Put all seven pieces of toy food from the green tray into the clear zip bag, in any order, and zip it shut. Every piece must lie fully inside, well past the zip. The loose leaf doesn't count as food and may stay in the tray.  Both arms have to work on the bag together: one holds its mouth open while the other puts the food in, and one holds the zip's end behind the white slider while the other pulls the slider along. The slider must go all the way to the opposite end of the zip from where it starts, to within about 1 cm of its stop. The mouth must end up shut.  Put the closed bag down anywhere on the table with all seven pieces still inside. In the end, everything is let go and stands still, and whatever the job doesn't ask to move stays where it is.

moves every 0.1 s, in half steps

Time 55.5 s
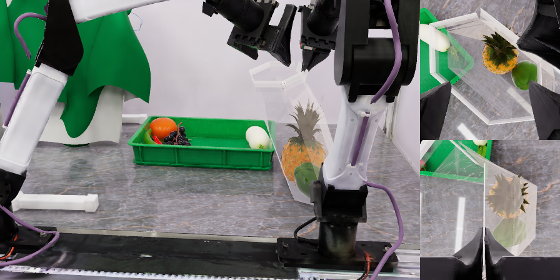C520 R548552501486569570598518502002 L531542500565549558566501425083

R499504497 L426538569507530551500
R499504497 L401616591507540577500
L393632596508548586500
L397608585510558580500
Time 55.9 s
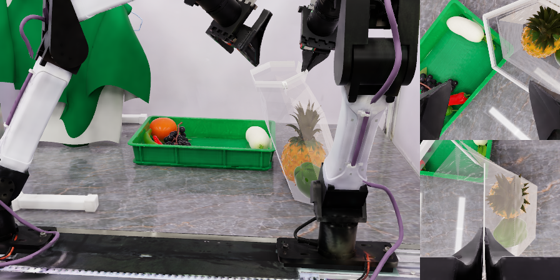C520 R548553501486570570598518502002 L516549516557562553554520418083

L408602576511564578500
L415606575509566577500
L417612580509566577500
L413614583507564577500
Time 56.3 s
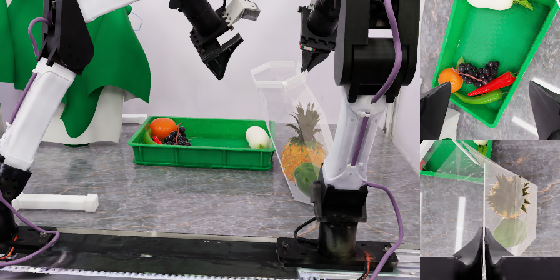C520 R548553501485569570598518503002 L502559530547576545523539411083

L411614584508564575500
L412610582507562572500
L412608582506562570500
L413614583504560569500
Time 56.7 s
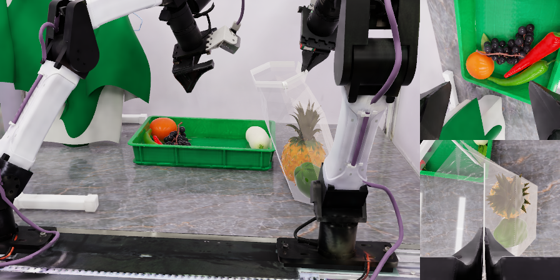C520 R548553501485569570598518503002 L487570545533585541489547412083

L415620584504558569500
L413628585503554566500
L413636585501550565500
L422636583502544557500
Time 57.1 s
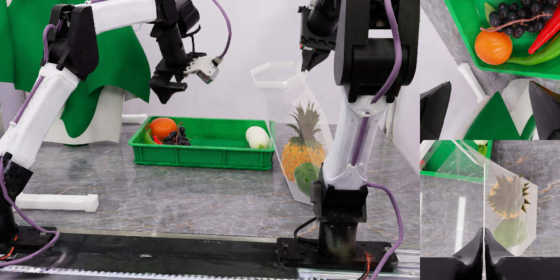C520 R548553501485569570598518503002 L473582558518590539458543420083

L432634580502538548500
L455616557500530537500
L472596540499522528500
L491570522497516518500
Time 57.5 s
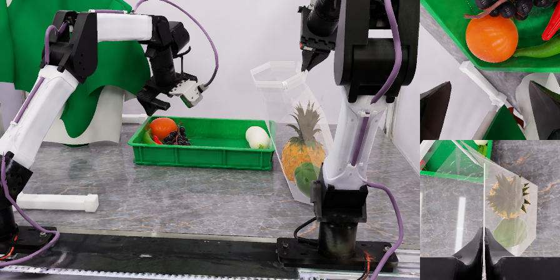C520 R548553501485569570598518503002 L465594567510591540443538427083

L499554508495510513500
L498550499493506512500
L496552494491504511500
L494554493488504512500
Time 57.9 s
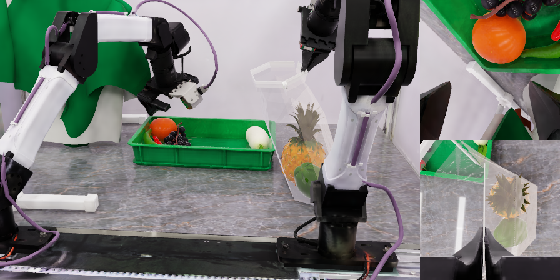C520 R548553501485569570598518503001 L466594568511590542441540430083

L493554491488502512500
L494548489489502511500
L494532489491500507500
L496512490494500504500
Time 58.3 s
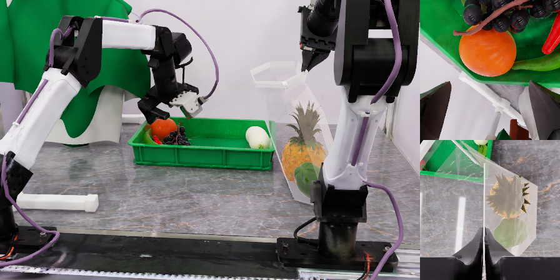C520 R548553501485569570598518503001 L466600568508592538439534428083

L499500493
L500498496
hold
L502496501
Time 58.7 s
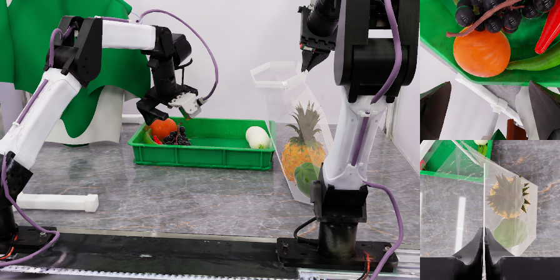C520 R548553501485569570598518503001 L465601567506593536439532428083

L503494503
L503496503
L503496503
L503496503
L503496503
L503496503
L503496503
hold
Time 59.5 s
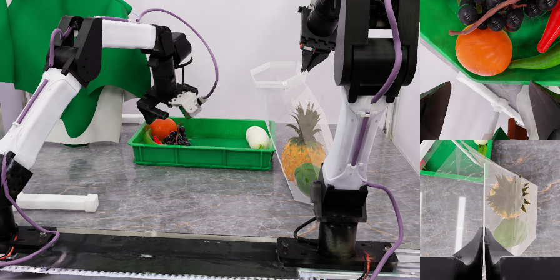C520 R548553501485570570598518503001 L465600567507593537439533428083

hold
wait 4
L502506505502494496500
L505514509503486493500
L509528519507478488500
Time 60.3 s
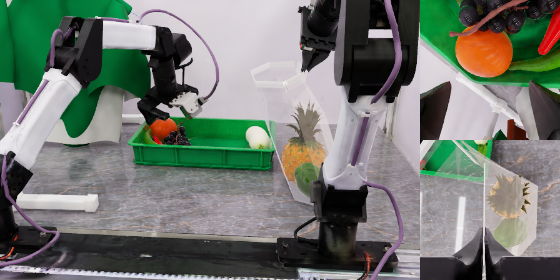C520 R548553501485570570598518502001 L465601568507593537441534427083

L513540525509472484500
L510546528507476488500
L507550525504482491500
L504550521502490496500
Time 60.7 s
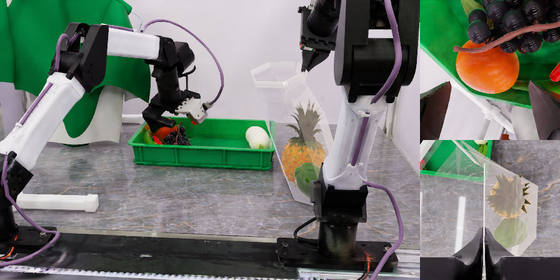C520 R548553501485570570598518502001 L467607571507591540449538423083

L504542521502494496500
L508530523504496495500
L507522525506496496500
L505512519504496495500
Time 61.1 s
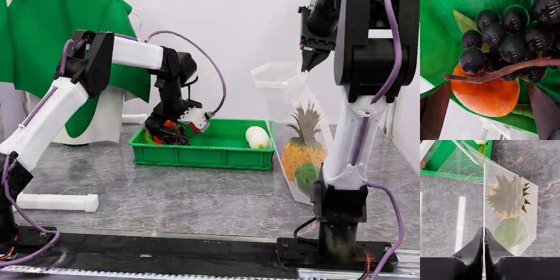C520 R548553501485570570598518502001 L468614572506592540450537422084

L500504515504496495500
L498498510503496497460
L499492508503496497460
L497494507502496496460
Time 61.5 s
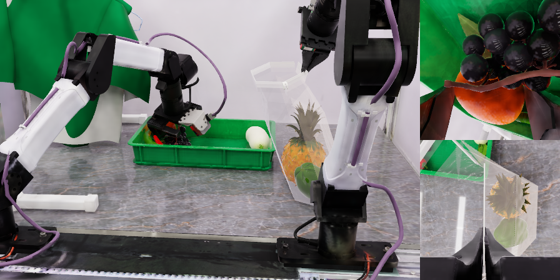C520 R548553501485570570598518502001 L468615574507591540450538422073

L497494507502496496460
L496496505501498498460
L495500502501498498460
hold
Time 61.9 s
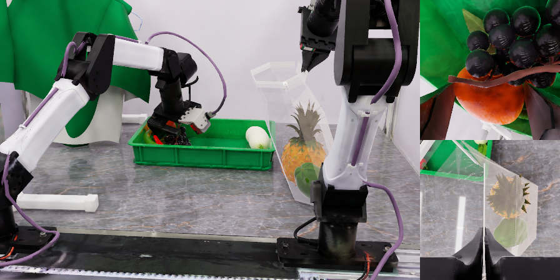C520 R548553501485570570598518502001 L468614574507591541451539422072

hold
hold
hold
hold
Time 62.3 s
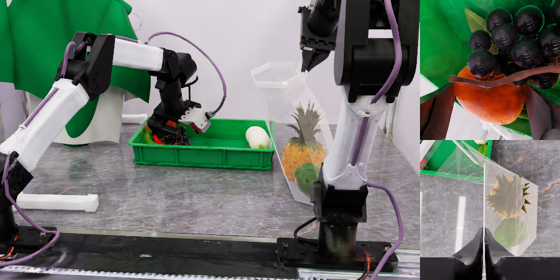C520 R548553501485570570598518502001 L468614575507591542452540422072

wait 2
L501494498
L501494498
L499494497
L501494498
L501494498
L501494498
L499482493
L498468488
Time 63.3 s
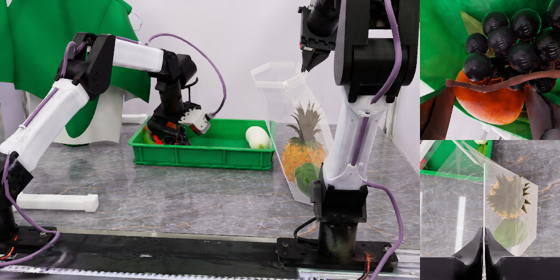C520 R548553501485570570598518502001 L468615574507591541452539422072

L498442478
L497416471
L498396462
L501386457503498499490
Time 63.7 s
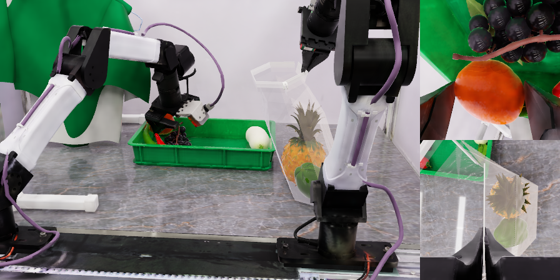C520 R548553501485570570598518502001 L467609572509591540452539421072

L514380434501492487490
L532378414502486475490
L552376392498482462490
L567376381498480452490
